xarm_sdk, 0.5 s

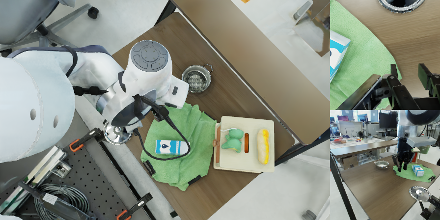R 541 100 68, -3 1 -100, 13 99 0, 38. Camera 454 -92 832, 14 21 -97, 82 -57 0
arm.set_servo_cartesian([540.9, 99.6, 68.2, 179.8, -1.6, 172.7])
arm.set_gripper_position(362)

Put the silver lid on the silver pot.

arm.set_servo_cartesian([408.8, 114.7, 61.3, 180.0, -0.4, 160.9])
arm.set_gripper_position(358)
